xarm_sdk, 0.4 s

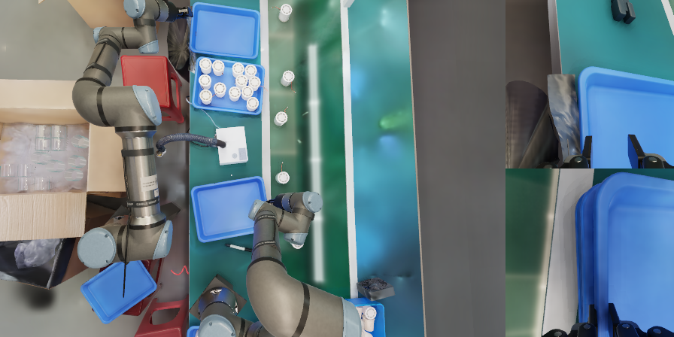R 438 -155 71, -30 27 -91, -67 62 41, 13. L 884 662 99, 66 -12 -74, 44 -74 52, 35. Camera 377 51 1242, 12 -5 -99, 62 -78 12
right.set_servo_cartesian([438.5, -154.6, 71.4, 156.1, -0.3, -132.3])
right.set_gripper_position(129)
left.set_servo_cartesian([884.3, 661.8, 99.2, 145.1, -25.7, 47.7])
left.set_gripper_position(336)

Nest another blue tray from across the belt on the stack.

right.set_servo_cartesian([438.1, -153.9, 65.7, 156.0, -0.4, -132.2])
right.set_gripper_position(37)
left.set_servo_cartesian([884.3, 661.7, 99.1, 145.1, -25.7, 47.7])
left.set_gripper_position(338)
